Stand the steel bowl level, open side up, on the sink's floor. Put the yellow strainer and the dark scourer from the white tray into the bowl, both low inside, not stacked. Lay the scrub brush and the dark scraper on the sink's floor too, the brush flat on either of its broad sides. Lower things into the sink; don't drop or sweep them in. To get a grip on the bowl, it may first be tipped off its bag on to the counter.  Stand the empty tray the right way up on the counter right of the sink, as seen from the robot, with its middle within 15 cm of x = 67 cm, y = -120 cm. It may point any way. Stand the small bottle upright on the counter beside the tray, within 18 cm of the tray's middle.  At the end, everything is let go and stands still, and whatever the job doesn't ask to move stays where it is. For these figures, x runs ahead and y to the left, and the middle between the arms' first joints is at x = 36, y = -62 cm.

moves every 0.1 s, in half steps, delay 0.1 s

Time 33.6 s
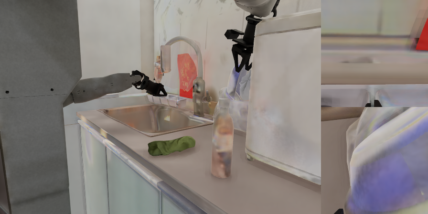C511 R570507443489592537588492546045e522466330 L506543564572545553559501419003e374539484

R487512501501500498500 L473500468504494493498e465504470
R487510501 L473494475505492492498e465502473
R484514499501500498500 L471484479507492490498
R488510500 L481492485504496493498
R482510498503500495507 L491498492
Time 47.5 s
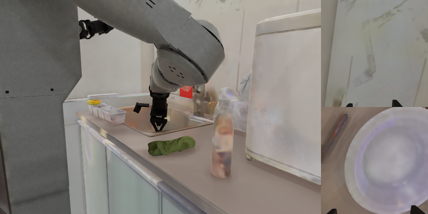C511 R497567481494596526505475597054e513500361 L445447549568471567566484426029e329531483

R478452519481488507506 L498492496
R474450519480488506507 L498496499
R468448520480486506500
R456446524481482507507
R450446525482482505506
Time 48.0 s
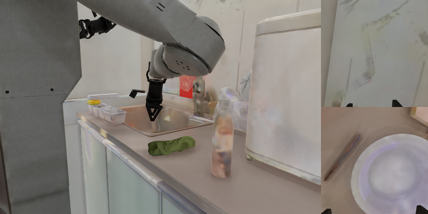C511 R490557484486599508497491600063e516497373 L445446549568470567566484426029e329531483

R465464520489488502500
R460468522494486501506
R450468518494484501506e515468550
R448470514494484501500e518460550
R450462522498482499507
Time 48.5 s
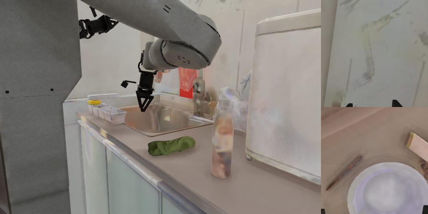C511 R479550487483598497483500599072e518494385 L445446549568470567566484426029e329531483

R446452532503482499506
R438460526501480498500
R432464525500480500506e506460564
R432466525500480500506e509452568
R439462527501480498500
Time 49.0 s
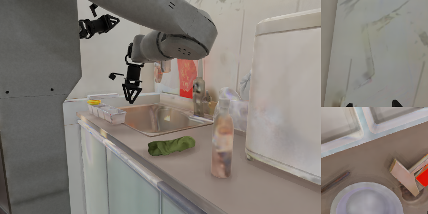C511 R462542492483598492467502594082e518487400 L445446549568470567566484426029e329531483

R439460535504482498505
R432470532501482498505
R434478529500484500500e486470570
R432486532499484502500e482468572
R441488540498486499500
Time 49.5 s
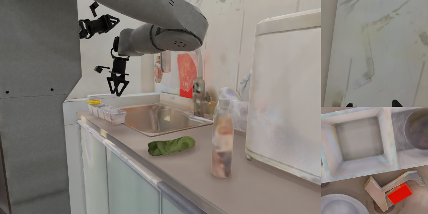C511 R446535500483598491454501589087e515482415 L445446549568470567566484426029e329531483

R446486546500488500500
R438496541499488502500
R439504539499490502500
R443506540499492502500e464490560
R459504526499494502500e476486544
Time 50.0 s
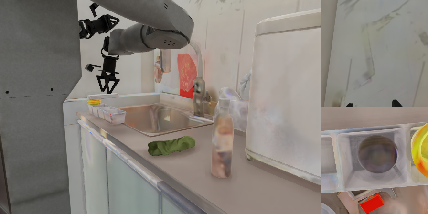C511 R435533510483598491447499585087e509480428 L445446549568470567566484426029e329531483

R470504521498494499500
R474502521
R478502524500496500500
R479502517
R480502513
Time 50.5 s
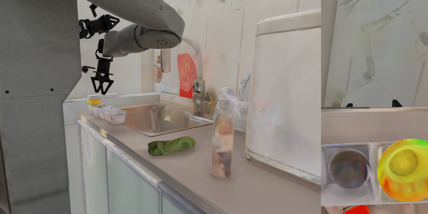C511 R427535516484598489443500582087e503479436 L445446549568470567566484426029e329531483

R485502509498498499500
R487504508497496501500
R487502508
R487504508
R488502507
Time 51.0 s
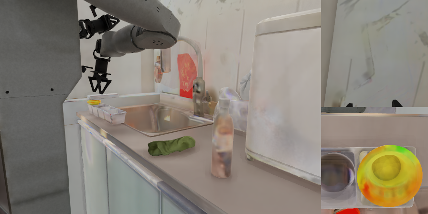C511 R424535518483598489442500581087e500479440 L445446549568470567566484426029e329531483

R493502503
R496502499
hold
hold
R491522499
R481544500
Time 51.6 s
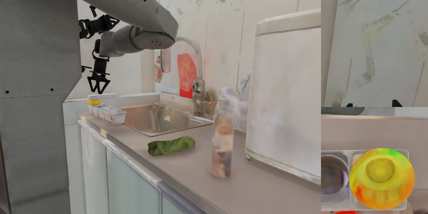C511 R422535519483598489442499581087e499479441 L445446549568470567566484426029e329531483

R476552496
R477548495
R486534496e481536492
R494530498e482538488
R495520497499500502467
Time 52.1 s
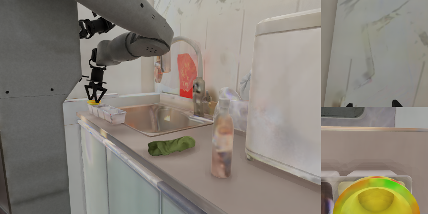C511 R418545519484598488442500581087e495485441 L445446549568470567566484426029e329531483

R501510496500500500467
R504502498500500500479
R503502499498500499494
R503500499498500499494
R503500499501498498494
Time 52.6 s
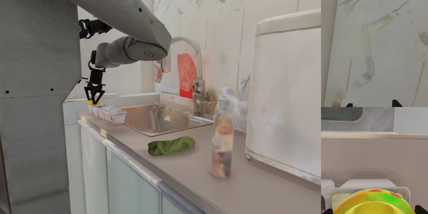C511 R417547518483598488442500581060e494487440 L445446549568470567566484426029e329531483

R507474500501500498504
R508448503
R516434501
R526434500
R534458491
R532478492
